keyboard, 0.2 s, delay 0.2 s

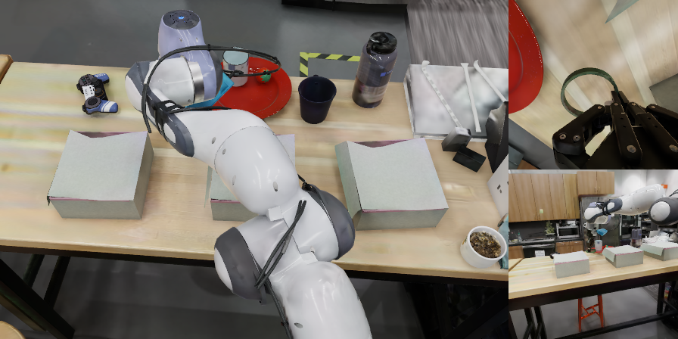R -195 870 776, -17 98 11, -56 0 -83, 6. Camera 941, 0 81 58, 100 0 0

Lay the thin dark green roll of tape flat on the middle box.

> r4 x6
